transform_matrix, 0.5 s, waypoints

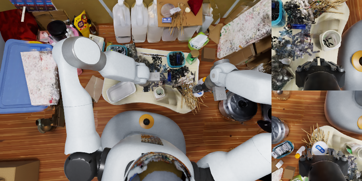R 382 -263 168, 0 0 -100, -25 97 0, 56. L 395 10 51, 3 -21 -98, -99 -13 0, 10. Camera 112 54 1128, 23 3 -97, 13 -99 0
right matrix: -0.969 -0.246 0.004 0.382 -0.246 0.969 0.001 -0.263 -0.004 0.000 -1.000 0.168; gripper: 0.056
left matrix: 0.129 -0.991 0.031 0.395 -0.969 -0.132 -0.211 0.010 0.213 -0.003 -0.977 0.051; gripper: 0.010

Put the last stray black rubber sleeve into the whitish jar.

right matrix: -0.969 -0.247 0.004 0.382 -0.247 0.969 0.000 -0.263 -0.004 -0.001 -1.000 0.168; gripper: 0.015
left matrix: 0.129 -0.991 0.033 0.396 -0.969 -0.133 -0.210 0.010 0.213 -0.005 -0.977 0.024
